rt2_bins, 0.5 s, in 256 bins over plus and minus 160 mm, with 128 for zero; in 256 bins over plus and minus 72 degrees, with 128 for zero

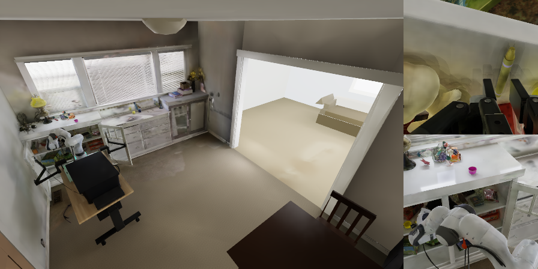R 792 227 24, 66 10 -75, -16 99 0, 20. Camera -2837 270 1842, 61 -60 -51, -70 -71 0

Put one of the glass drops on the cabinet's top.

0 37 65 135 126 145 120 199
